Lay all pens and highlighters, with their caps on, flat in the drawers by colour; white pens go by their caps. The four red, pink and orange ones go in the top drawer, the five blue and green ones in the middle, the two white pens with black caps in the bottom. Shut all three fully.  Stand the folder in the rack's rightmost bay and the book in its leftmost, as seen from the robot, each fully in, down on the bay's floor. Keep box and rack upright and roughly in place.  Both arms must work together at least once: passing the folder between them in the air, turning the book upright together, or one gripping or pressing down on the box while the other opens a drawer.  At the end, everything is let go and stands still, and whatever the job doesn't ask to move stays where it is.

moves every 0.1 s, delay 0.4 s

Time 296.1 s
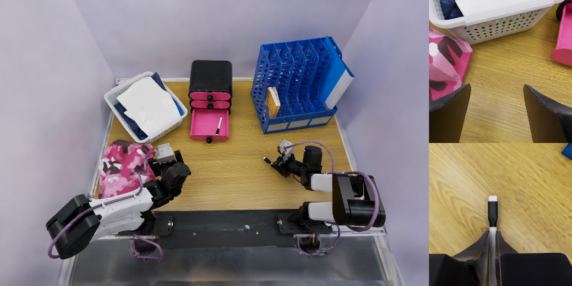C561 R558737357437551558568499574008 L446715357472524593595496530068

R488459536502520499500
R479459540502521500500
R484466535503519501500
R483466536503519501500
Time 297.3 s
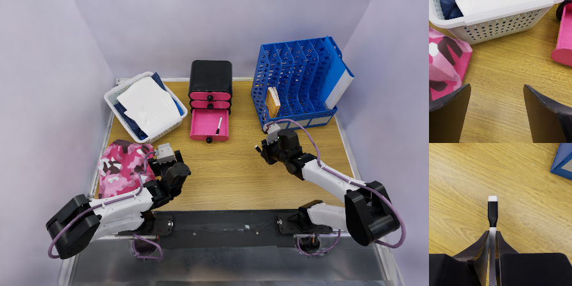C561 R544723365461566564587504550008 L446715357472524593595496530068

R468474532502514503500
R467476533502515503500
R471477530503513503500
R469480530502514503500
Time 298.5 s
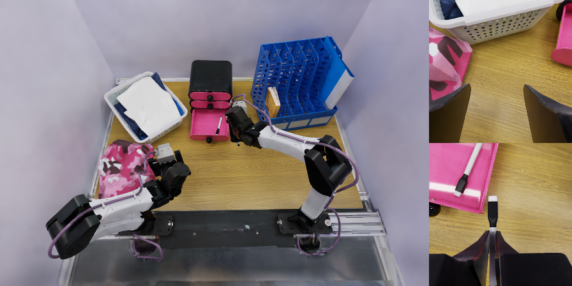C561 R515717385486573567598500521008 L446715357472524593595496530068

R475491524501513501500
R478490522501512501500
R486489517502509501500
R489488514502507501500
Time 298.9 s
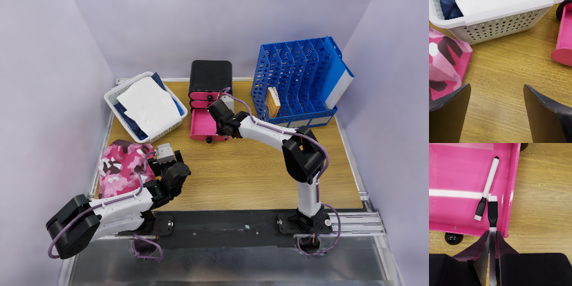C561 R504719392494575566600499510008 L446715357472524593595496530068

R490487512503505501500
R487484515504504503500
R488485514504504503500
R491486512504503503500
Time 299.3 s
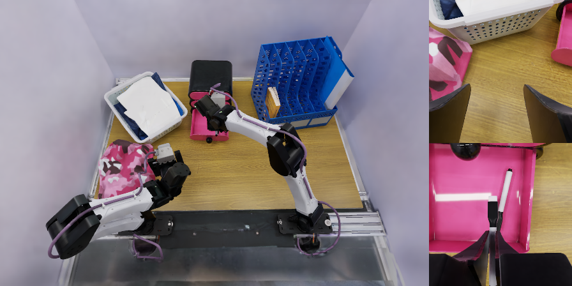C561 R497721397501576565600498501008 L446715357472524593595496530068

R491486512504503503500
R491486513505503503500
R489485514505503503500
R489485514505502503500
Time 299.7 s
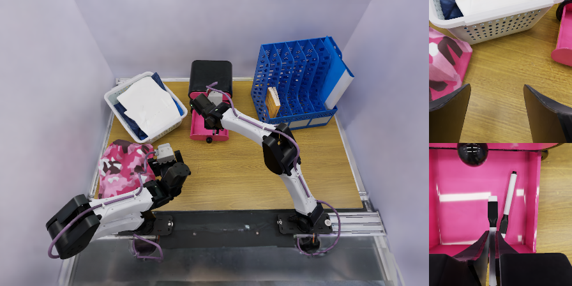C561 R494721399503576564600498498008 L446715357472524593595496530068

R492485511505502503500
R495485510504502503500
R496485509504502503500
R496484509505502503500
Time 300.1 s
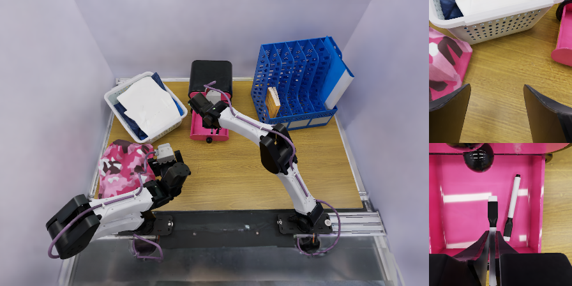C561 R492721401504576565600498497008 L446715357472524593595496530068

R496485509505501503500
R496485509505501503500
R495485509505501503500
R496487508504501503500
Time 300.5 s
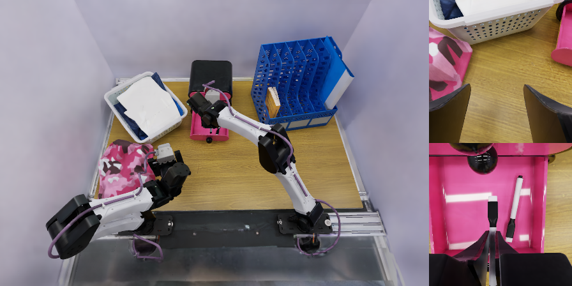C561 R492721401504576564600498496008 L446715357472524593595496530068

R497491506503501502500
R499497503
R499499502
hold
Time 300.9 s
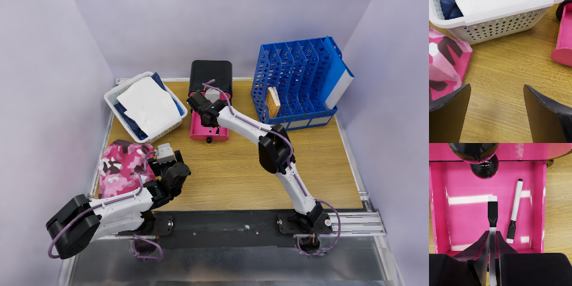C561 R491718402504575567600499495008 L446715357472524593595496530068

hold
R497508508501499502500
R495517514502499502500
R496526519502499502500
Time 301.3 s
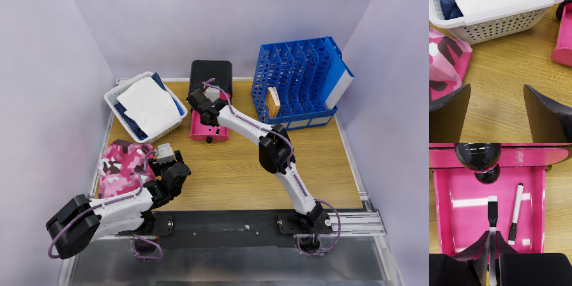C561 R491717403504574567600500495008 L446715357472524593595496530068

R498534520501499500500
R502531518504500499500
R504524517507500499500
R504517511510500499500
R503513507512500499500
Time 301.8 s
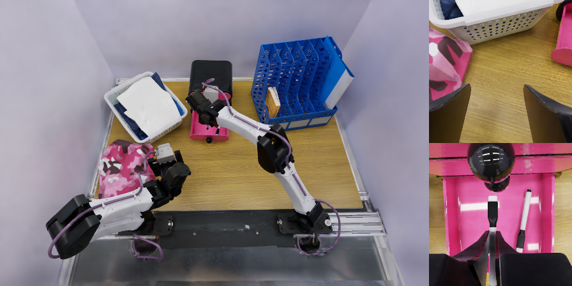C561 R488720406501572570600504495008 L446715357472524593595496530068

R503509503512499498500
R502502502512499499500
R502498496509498499500
R503503491505497497500
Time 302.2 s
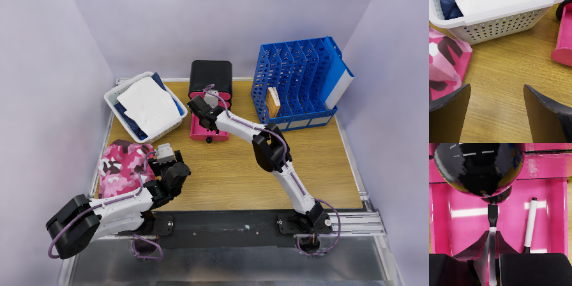C561 R489729410503568573600503494008 L446715357472524593595496530068

R503502491501496497500
R503501491499496497500
R504500491497496497512
R504500491497496497512
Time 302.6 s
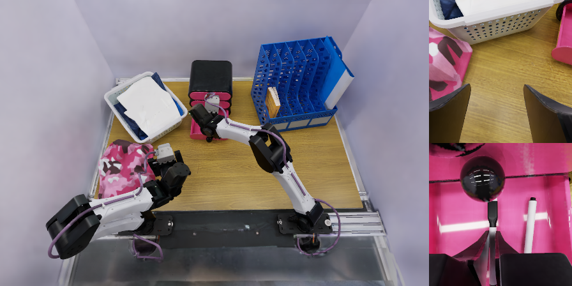C561 R490734411505560580600503492008 L446715357472524593595496530068

R504501491497496497511
R504501490497496497500
R503501491497497497500
R501500493497497498500
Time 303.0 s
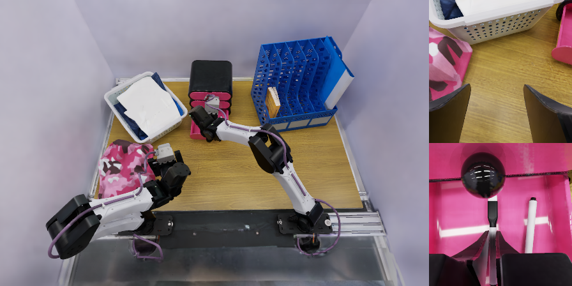C561 R490734411505557582600503492014 L446715357472524593595496530068

R500500496498498499500
R503487493497499498500
R506473490496500496500
R505451487499500498500
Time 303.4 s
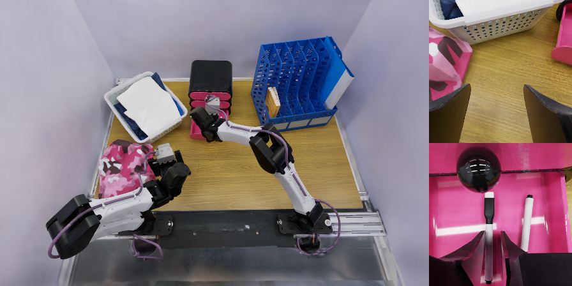C561 R491734410504558581600501494020 L446715357472524593595496530068

R500430488505500503500
R498428488511499507500
R501437487515499509500
R510461483514499506500
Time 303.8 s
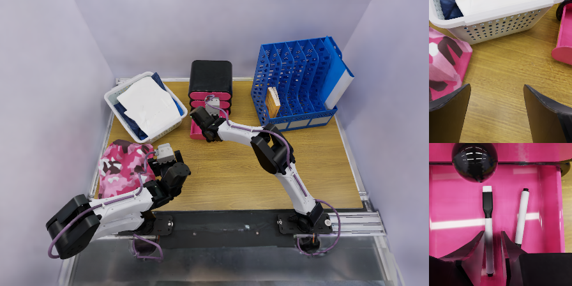C561 R493733406506562578600496496020 L446715357472524593595496530068

R514478484514500504500
R515482484514500503500
R514476484516501505500
R512469484519500507500
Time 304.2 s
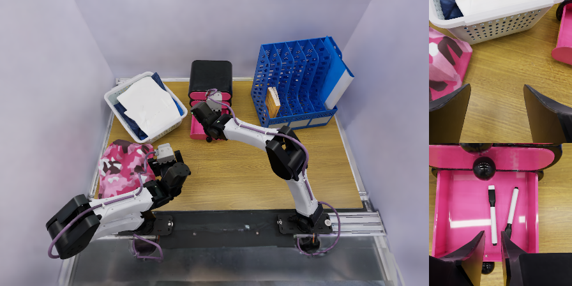C561 R494715399500559581600500500020 L446715357472524593595496530068

R511466484521500509500
R507473488521500509500
R503481492521501509500
R496491499520501509500
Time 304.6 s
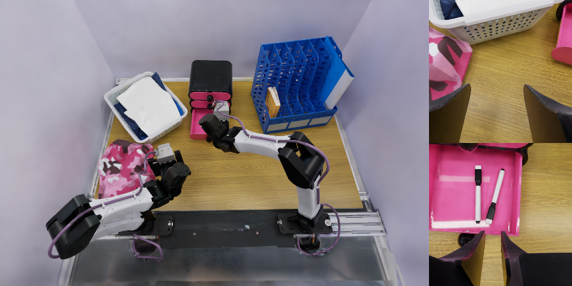C561 R501716388498555584600497505020 L446715357472524593595496530068

R492498503518501509500
R488501508517501509500
R485505512516502509500
R484515513515502508495
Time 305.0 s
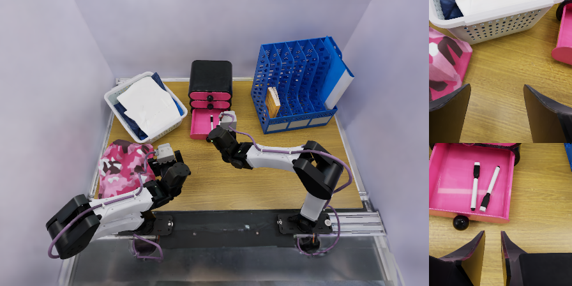C561 R505714380492544590599498510020 L446715357472524593595496530068

R486522512513502506495
R489514510511503506500
R491508509509503506500
R493505508508503505500
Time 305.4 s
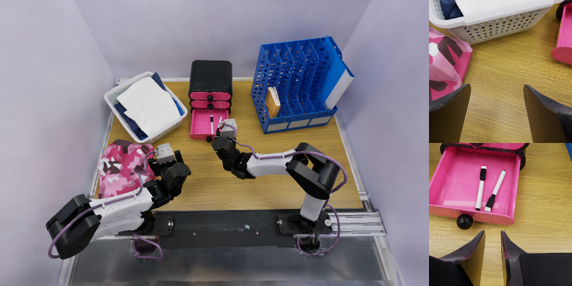C561 R503717379487533594599501513019 L446715357472524593595496530068

R495509507507503504500
R497514506505503502500
R498511505504503502500
R498508505504503503500
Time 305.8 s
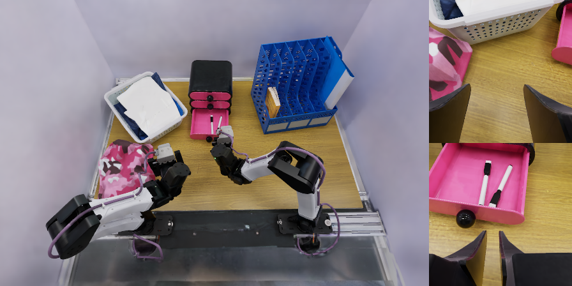C561 R500724380486527595599500515015 L446715357472524593595496530068

R498507505504503503500
R498510505503503502500
R499513504503503502500
R498512504503503502500
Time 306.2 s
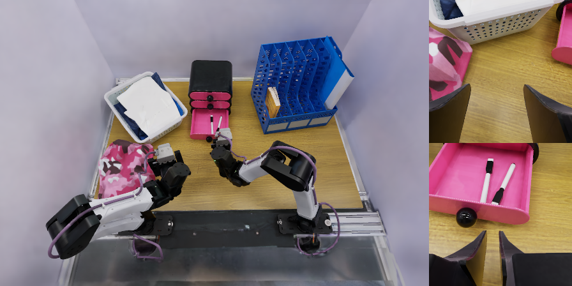C561 R500727380485525596599499515015 L446715357472524593595496530068

R498509504503503503500
R499505504503503503500
R499502504503503503500
R499502505503503503500
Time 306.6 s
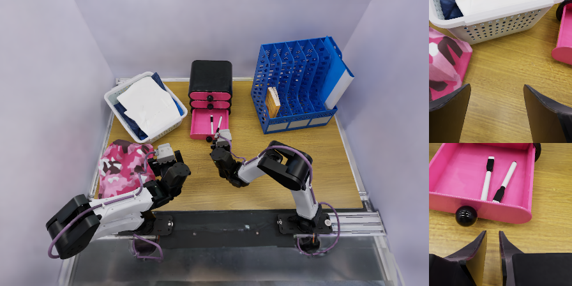C561 R499729381485524596599499516015 L446715357472524593595496530068

R500503504503503503500
R500503504503503503500
R500502504502503502500
R499500503502502502500
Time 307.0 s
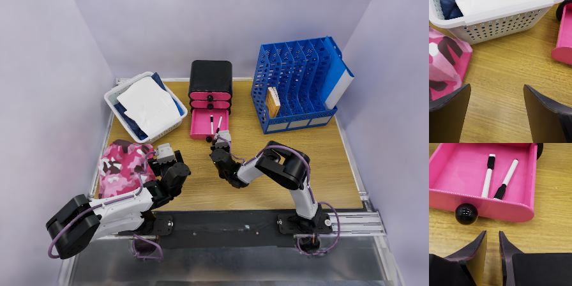C561 R499730380485524596599499516015 L446715357472524593595496530068

R498497503502502502500
R498496502
R497497502
R497497501
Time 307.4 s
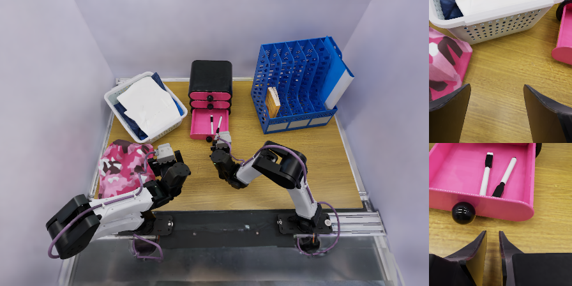C561 R499732381486523596599499514015 L446715357472524593595496530068

R498499501
hold
hold
hold
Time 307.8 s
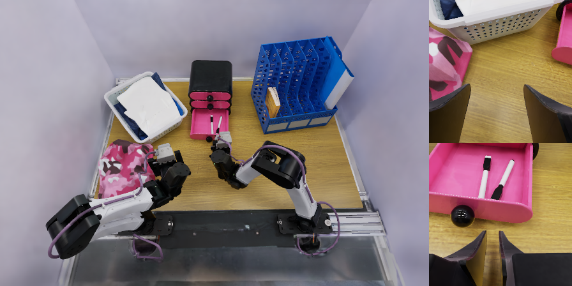C561 R499731381488521597599500512015 L446715357472524593595496530068

R499502509499498499500
R497502518499496498500
R498503531498495498500
R501505540498496498500
R504506545497497497500
R503508546497497497500
R503508537497496496500
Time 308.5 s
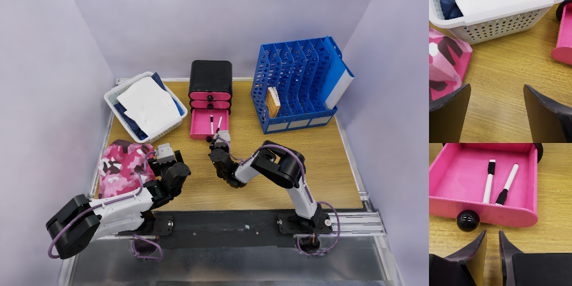C561 R497730384486520597599501514015 L446715357472524593595496530068

R503508537497496496500
R504509538497497496500
R503508536497497497500
R506507539497498498500
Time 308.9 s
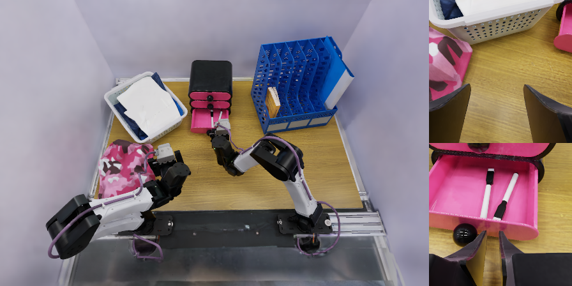C561 R498730398486520597599502514015 L446715357472524593595496530068

R507506540497499498500
R505506530497499498500
R505506524498499498500
R506505518498499498500
